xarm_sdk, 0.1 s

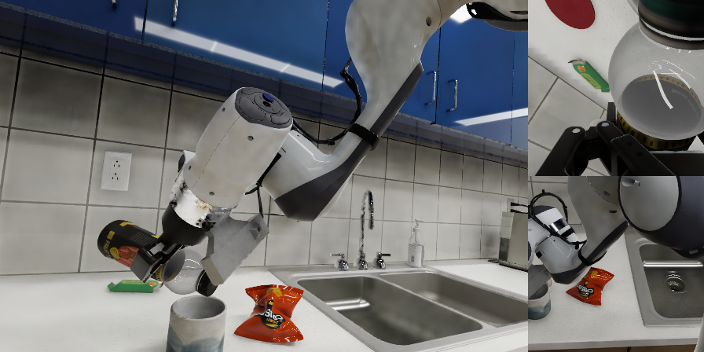R 531 402 149, 69 22 -68, -60 70 -39, 68. Camera 31 434 291, 92 -40 6, -40 -91 9
arm.set_servo_cartesian([531.3, 402.5, 148.9, -150.5, 38.2, -119.7])
arm.set_gripper_position(660)

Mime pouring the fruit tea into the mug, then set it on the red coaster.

arm.set_servo_cartesian([546.3, 407.0, 164.8, -147.6, 39.8, -119.0])
arm.set_gripper_position(273)
